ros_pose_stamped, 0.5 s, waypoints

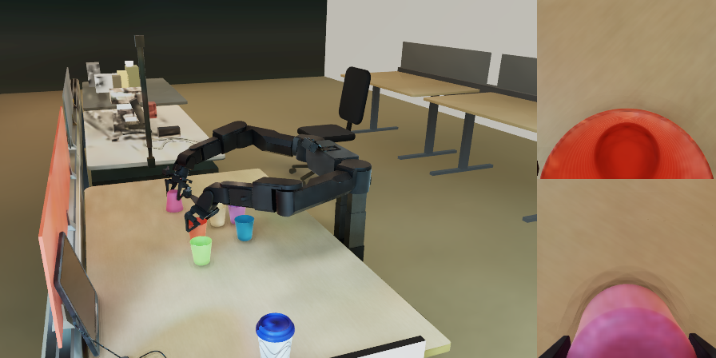R 729 -291 65, 43 27 -86, 53 -85 1, 63. L 707 49 74, 34 -37 -86, -73 -68 0, 98. Base. Camera 1054 1737 878, -34 -88 -34, -93 36 0
right_pose: {position: {x: 0.7295, y: -0.2915, z: 0.0647}, orientation: {x: -0.927, y: -0.267, z: -0.254, w: 0.070}}
right_gripper: {position: 0.0629}
left_pose: {position: {x: 0.7067, y: 0.0488, z: 0.0741}, orientation: {x: 0.885, y: -0.386, z: 0.240, w: 0.103}}
left_gripper: {position: 0.0984}
base: {forward: 0.0000, left: 0.0000, turn_left: 0.000}

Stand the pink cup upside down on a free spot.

right_pose: {position: {x: 0.7319, y: -0.2906, z: 0.0644}, orientation: {x: -0.925, y: -0.267, z: -0.260, w: 0.070}}
right_gripper: {position: 0.0577}
left_pose: {position: {x: 0.7065, y: 0.0488, z: 0.0735}, orientation: {x: 0.885, y: -0.386, z: 0.240, w: 0.103}}
left_gripper: {position: 0.1000}
base: {forward: -0.0001, left: 0.0000, turn_left: 0.000}
